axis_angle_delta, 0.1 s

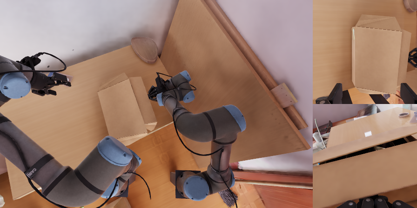R 532 59 883, -31 83 -46, 95 24 -22, 1. L 435 434 1220, 14 -34 -93, 36 -86 37, 88. Camera 101 -6 1986, 34 -1 -94, 3 -100 1

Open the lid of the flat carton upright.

right position: -0.5 1.7 6.3; rotation: 0.57 -0.34 0.74 0.2; gripper: 0.0
